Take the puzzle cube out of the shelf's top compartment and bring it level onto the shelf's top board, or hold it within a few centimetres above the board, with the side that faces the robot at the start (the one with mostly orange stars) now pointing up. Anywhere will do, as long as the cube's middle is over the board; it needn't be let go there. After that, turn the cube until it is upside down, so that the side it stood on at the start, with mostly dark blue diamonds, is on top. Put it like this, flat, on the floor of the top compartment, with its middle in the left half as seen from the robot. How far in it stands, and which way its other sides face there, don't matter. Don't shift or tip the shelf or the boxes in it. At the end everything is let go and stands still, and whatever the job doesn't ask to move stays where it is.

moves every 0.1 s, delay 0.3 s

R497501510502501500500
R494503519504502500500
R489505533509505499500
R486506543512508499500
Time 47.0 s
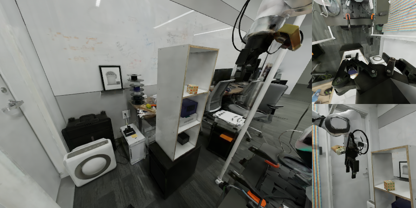C523 R593518362480597485415475453088e651430263

R486506543513509498500
R486507545513509498500
R487507547514510498500
R489507548515510497500
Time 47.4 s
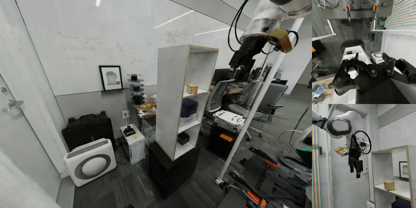C523 R589519370478597494414478455088e650429265

R489508550516511497500
R490508551516511497500
R490508550516511497500
R491509550516511497500
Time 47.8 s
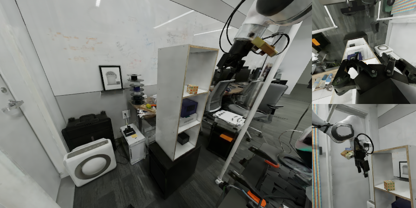C523 R584521383478597510410484460088e645427270

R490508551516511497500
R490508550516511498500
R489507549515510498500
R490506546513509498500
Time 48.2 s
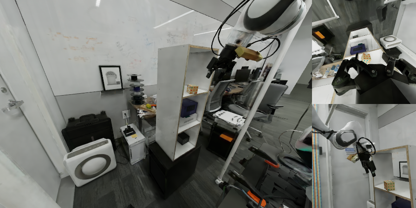C523 R579523396482594528406491467088e640425276

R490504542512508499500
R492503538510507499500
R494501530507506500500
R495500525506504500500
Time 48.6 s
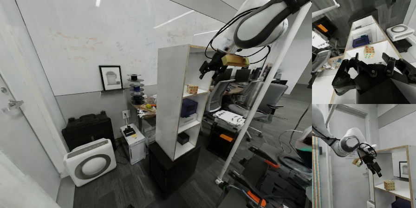C523 R576525408486589543403497475088e633425283

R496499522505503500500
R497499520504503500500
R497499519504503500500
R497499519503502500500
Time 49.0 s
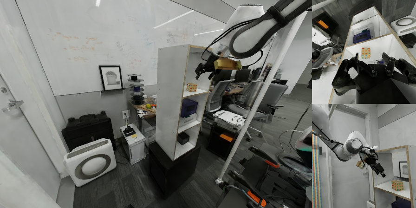C523 R574526415489586550402499479088e629425289

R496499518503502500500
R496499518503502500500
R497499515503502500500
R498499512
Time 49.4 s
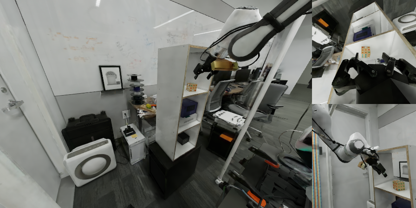C523 R573527418490584553402500481088e628425292

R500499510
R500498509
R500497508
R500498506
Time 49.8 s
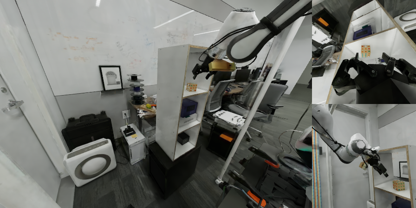C523 R572527420491584554402500483088e627426294

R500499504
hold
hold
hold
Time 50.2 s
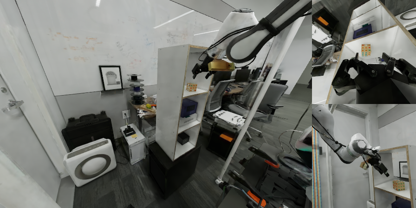C523 R572526422491583555401500483088e627426295

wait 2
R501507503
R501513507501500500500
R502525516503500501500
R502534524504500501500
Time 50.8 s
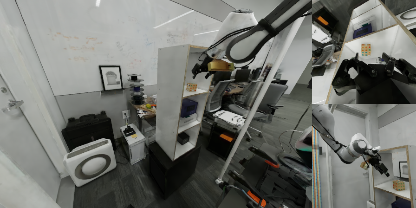C523 R572527423491583555401500483088e627426296

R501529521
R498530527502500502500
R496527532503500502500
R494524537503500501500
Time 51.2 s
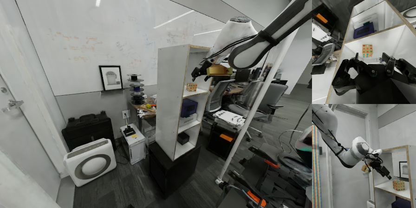C523 R573533426491581558401501483088e626427302

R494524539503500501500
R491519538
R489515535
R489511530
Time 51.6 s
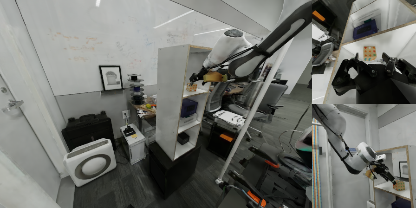C523 R573541433491579560401501483088e626431313

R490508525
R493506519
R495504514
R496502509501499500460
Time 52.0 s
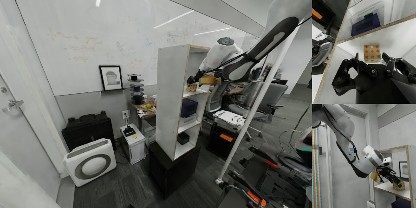C523 R571545442490579561401500484088e624435322

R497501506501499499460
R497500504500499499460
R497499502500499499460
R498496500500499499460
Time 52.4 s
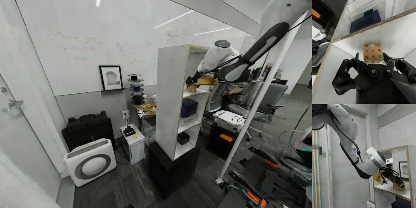C523 R570547446490579561401500484082e624438326

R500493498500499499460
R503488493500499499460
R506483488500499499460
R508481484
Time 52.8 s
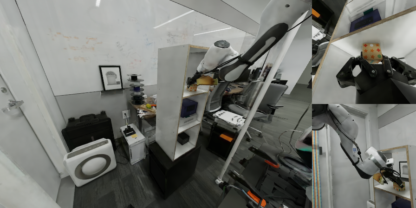C523 R570547447489579561401500483059e623438326

R510482480
R509486481
R508490484
R506493487
